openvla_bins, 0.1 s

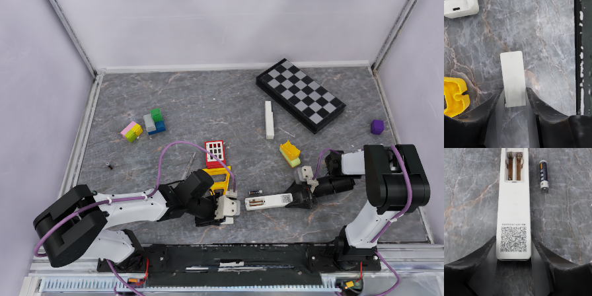R 206 162 979, -91 28 30, -10 -86 50, 36. L -9 218 955, 69 39 61, -6 87 -49, 23. Camera 955, -3 -49 -87

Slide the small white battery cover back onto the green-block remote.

128 128 128 128 128 128 28 128 123 119 128 127 128 53
